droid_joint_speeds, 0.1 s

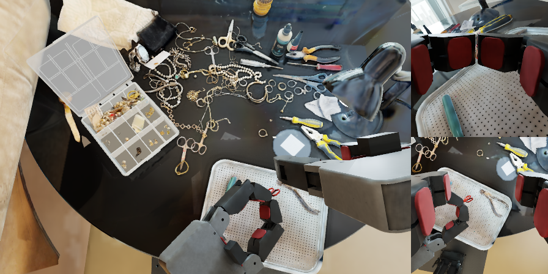R joints 58 90 -12 -96 -50 -74 -103, 364 -127 246, 30 6 -95, 17 -98 -1, 106. L joints -31 -104 135 -119 152 -16 -79, 320 -84 71, 67 -69 -27, -73 -54 -43, 1. Camera 253 93 753, 30 -3 -95, -2 -100 3

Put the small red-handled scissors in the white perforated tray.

[0.00, 0.00, 0.00, 0.00, 0.00, 0.00, 0.00, 0.00, 0.00, 0.01, 0.02, 0.03, -0.02, 0.08, 0.01, 1.00]
